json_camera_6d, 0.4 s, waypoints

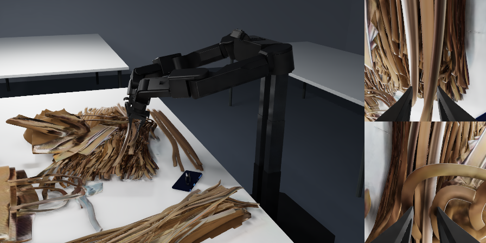R -262 -27 2093, -14 98 -10, -93 -17 -34, 33. L -221 33 1876, -27 90 34, 96 23 13, 33. Camera 839, 0 -94 -34
{"right": {"position": [-0.262, -0.027, 2.093], "rotation": [0.350, -0.046, -0.936, -0.926, -0.167, -0.338], "gripper": 0.033}, "left": {"position": [-0.221, 0.033, 1.876], "rotation": [-0.042, -0.360, 0.932, 0.963, 0.233, 0.134], "gripper": 0.033}}

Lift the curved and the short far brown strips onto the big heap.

{"right": {"position": [-0.230, -0.066, 2.090], "rotation": [0.378, -0.060, -0.924, -0.914, -0.183, -0.362], "gripper": 0.043}, "left": {"position": [-0.193, 0.011, 1.863], "rotation": [-0.035, -0.369, 0.929, 0.962, 0.241, 0.132], "gripper": 0.040}}
